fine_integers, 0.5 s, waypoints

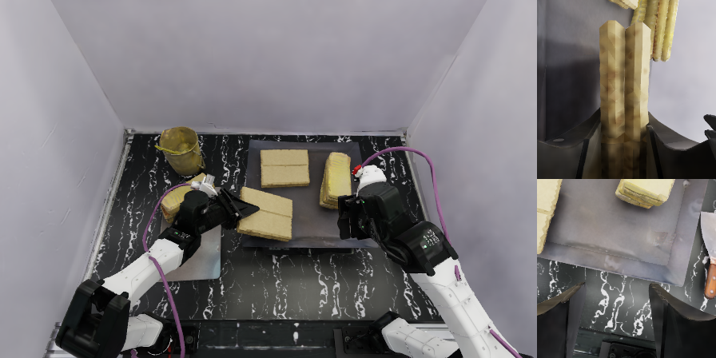R 243 -196 291, 70 12 -71, 19 -98 2, 59. L 320 59 182, 62 -70 -35, 9 -37 92, 28. Camera -82 31 985, 53 -2 -85, 0 -100 3
24284,-19616,29110,-28406,-2785,-11759,5889,32033,5897,18230,18986,5342,6019,2809

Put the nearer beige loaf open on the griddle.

24393,-28625,30985,-28918,-1976,-12450,5990,35933,958,19039,18541,5246,7464,2494
